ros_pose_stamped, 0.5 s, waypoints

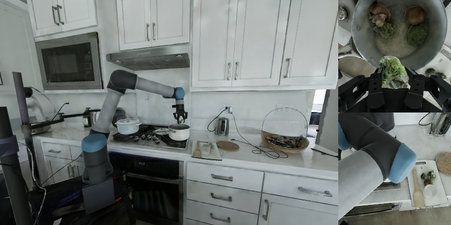R 644 73 216, -3 -16 -99, 99 -15 -1, 36. Camera 64 -729 465, 49 86 -16, 87 -50 -1
pose: {position: {x: 0.6436, y: 0.0735, z: 0.2165}, orientation: {x: 0.754, y: 0.652, z: -0.064, w: 0.049}}
gripper: {position: 0.0364}

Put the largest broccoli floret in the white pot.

pose: {position: {x: 0.6408, y: 0.0804, z: 0.0939}, orientation: {x: 0.807, y: 0.581, z: -0.085, w: 0.063}}
gripper: {position: 0.0000}
